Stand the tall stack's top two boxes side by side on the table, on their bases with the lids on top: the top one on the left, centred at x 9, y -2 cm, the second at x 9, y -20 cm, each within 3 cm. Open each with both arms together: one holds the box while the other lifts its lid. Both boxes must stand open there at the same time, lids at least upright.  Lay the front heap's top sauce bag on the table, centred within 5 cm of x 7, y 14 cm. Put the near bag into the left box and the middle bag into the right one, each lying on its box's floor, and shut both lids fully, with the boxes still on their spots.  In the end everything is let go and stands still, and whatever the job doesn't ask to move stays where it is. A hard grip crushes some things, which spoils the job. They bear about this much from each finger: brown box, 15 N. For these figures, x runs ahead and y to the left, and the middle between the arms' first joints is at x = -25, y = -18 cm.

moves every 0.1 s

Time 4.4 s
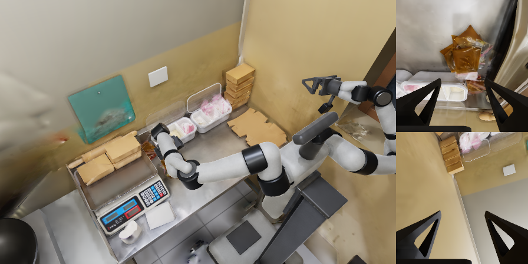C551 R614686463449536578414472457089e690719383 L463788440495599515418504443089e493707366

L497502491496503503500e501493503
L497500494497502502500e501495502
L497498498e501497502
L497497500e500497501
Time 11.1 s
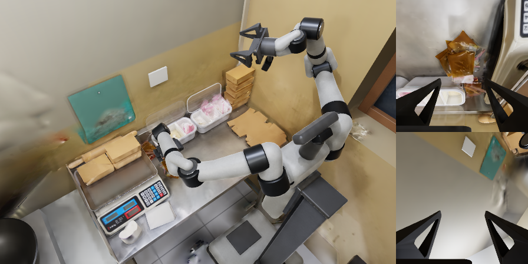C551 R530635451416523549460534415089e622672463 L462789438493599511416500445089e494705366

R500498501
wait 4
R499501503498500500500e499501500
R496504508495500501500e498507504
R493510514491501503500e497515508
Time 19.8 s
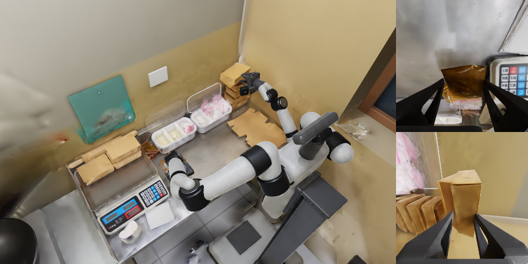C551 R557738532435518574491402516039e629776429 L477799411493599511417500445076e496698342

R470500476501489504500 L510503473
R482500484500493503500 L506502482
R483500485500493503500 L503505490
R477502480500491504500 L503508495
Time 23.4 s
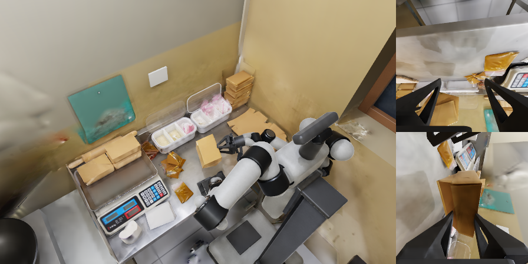C551 R522778439407533483468406489039e646777416 L512796405472581551413500452089e507689324

R508527474501492489500 L521514505507502503500
R504525485502496491500 L516518505506502503500e488520518
R501523494502499494500 L511518507507502504500e488521521
R500520496501500495500 L506514512507503505500
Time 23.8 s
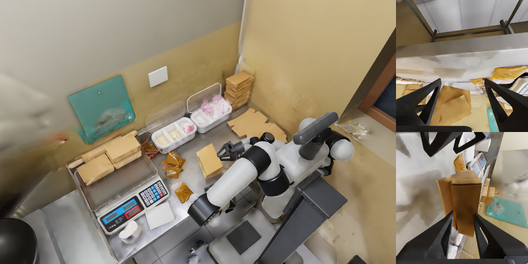C551 R523787433412544480459410485039e647776416 L518804405470576558411500454089e503697330

R500515497501500496500 L504507516507502505500
R498512497502500495500 L507507504
R497511498502500494500 L501504499
R496509499502500495500
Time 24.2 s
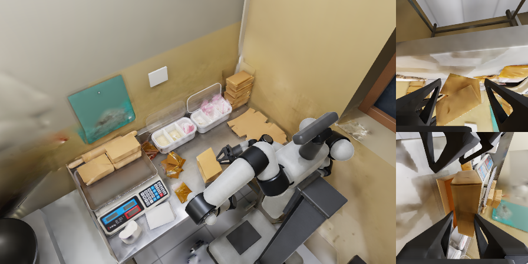C551 R523792431416550480453413484039e646776415 L520806409469572562410500455089e501702333

R496508501502500495500
R495506500502501493500 Le499497506
R494504499503501492500 Le499497506
R493501499504500492500e491499509 L497498501
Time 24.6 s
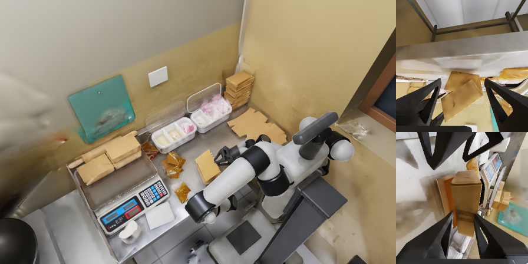C551 R521794430421559482444419481039e643777417 L520806408470573562410500456089e501701334

R496500501503500495500e495499509 L496497503
R499501503 L500500498
R501503502
R501502502
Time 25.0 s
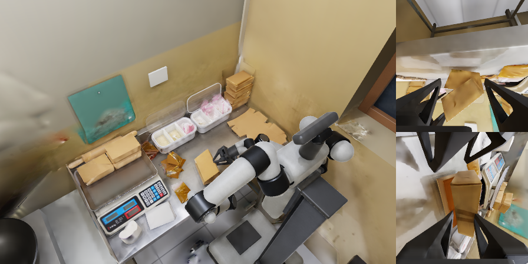C551 R520793431422560482443421480039e642776419 L520806408469572562411500455089e501701334

R501502502
R501502502
hold
hold
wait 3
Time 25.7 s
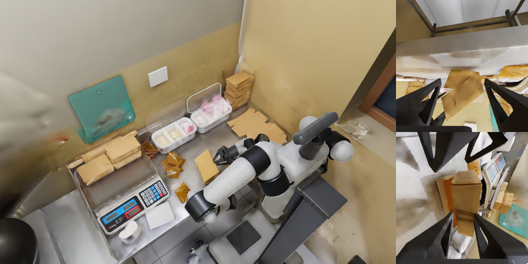C551 R520794431423561483442421480039e642776419 L520806408469572562411500455089e501701334

R499501500501500498500 L497503502503501501500
R497500499501500497500 L495504504506502503500
R496499498501500497500 L497506504506504503500
R496498497501500497500 L500505504506504502500
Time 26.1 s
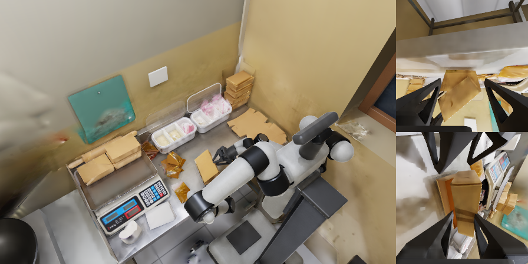C551 R519794431425565484439424479039e641776419 L517807409467567567410499457089e500704335

R496499498501500497500 L498504505506504502500
R496499498501500497500 L499505505506504502500
R497498498 L501504505505503501500e497508511
R498498499501500499507 L504502503503502500500e498503509
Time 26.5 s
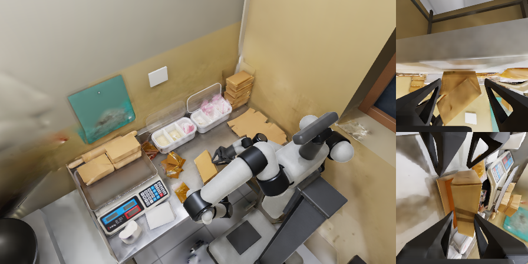C551 R518794431428567485436426478040e639777420 L516809410468561572409500459089e500707338

R499499498500500499507e500498505 L504500502
R499499498500500500505e500498505 L498497503
L499499502
R500501498 L499499502
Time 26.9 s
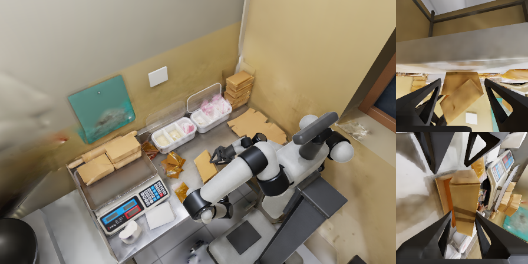C551 R518794431428568486436427478045e639776421 L517809410468561573408501460089e499707339

hold
hold
hold
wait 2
L499502503
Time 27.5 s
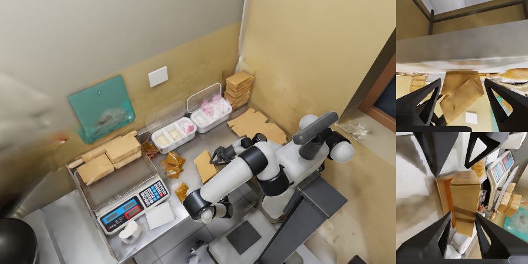C551 R518794430428568485436427478045e639776421 L516809411468560573408500460089e499707339

L498504506501501501500
L499503505
L502504503501500500500
L501504504502500500500
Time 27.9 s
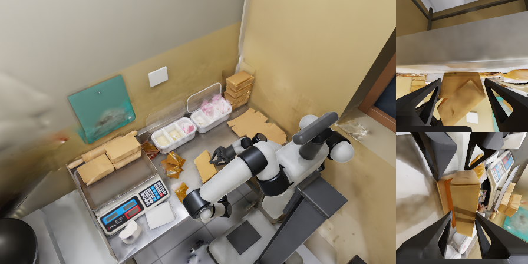C551 R518794430428568485436427478045e639776421 L515810413467559574408499460089e499709340

L501504504
L501504504502500500500e498504511
L501504505e498505513
L501503505
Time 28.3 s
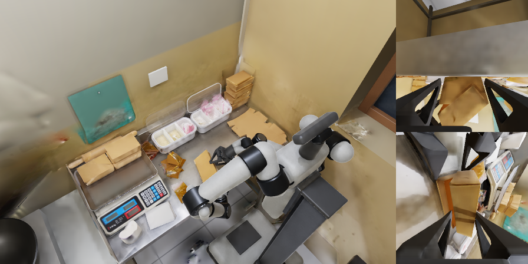C551 R518794430428568485436427478045e639776421 L515812415468557576408500461089e498711343

L498499505
L498500502
L498500501501499500495
L499500501501499500495
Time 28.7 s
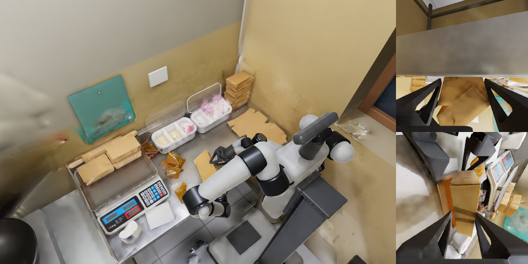C551 R518794430428568485436427478045e639776421 L515811416467556576408500461086e498712344

L500500500500500500492
L501500500500500499494
L502500500
hold
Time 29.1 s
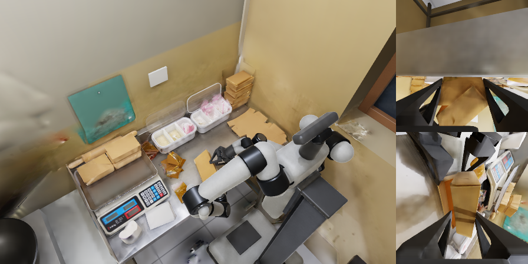C551 R518794430428568485436427478045e639776421 L514811416467556576408500460081e498712344

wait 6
R495502498
R490504496
R488492496
R487476498
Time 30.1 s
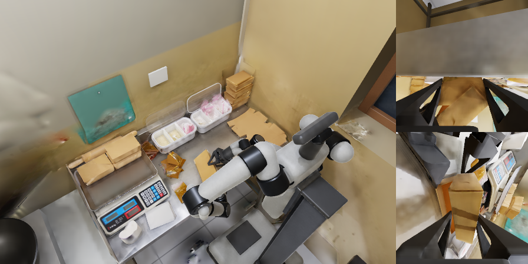C551 R515795429429569485435428478045e636777421 L514811416467556576408500460081e498712344

R483469496
R478464492
R473468490
R470473490
